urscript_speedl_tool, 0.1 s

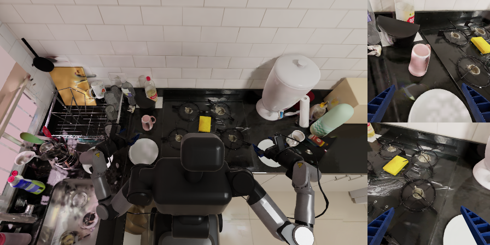R 455 1035 441, -34 57 75, 91 0 41, 102. L -297 1095 521, 50 47 72, 86 -25 -44, 102. Camera 1271, 1 88 48, 100 -2 0

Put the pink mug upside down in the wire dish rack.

speedl(in_tool([0.000, 0.000, 0.000, 0.00, 0.00, 0.00]), a=5) # right
rq_move(0) # right
speedl(in_tool([0.021, 0.054, 0.177, 0.01, -0.55, -0.19]), a=5) # left
rq_move(0) # left
